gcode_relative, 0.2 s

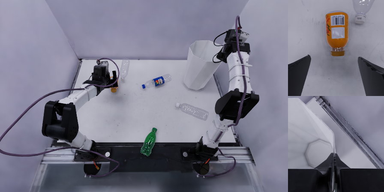R 483 -459 285, 58 -51 -64, -67 -75 -2, 3. L 426 247 128, 75 2 -66, 8 -100 6, 93. Camera -111 10 854, 51 0 -86, 0 -100 0

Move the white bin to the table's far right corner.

T1 G91 G1 X3.3 Y-2.3 Z-4.2 A-0.1 B0.2 C-0.1 S0.0
T2 G91 G1 X-0.3 Y-0.4 Z-2.4 A-0.2 B0.0 C0.3 S92.7
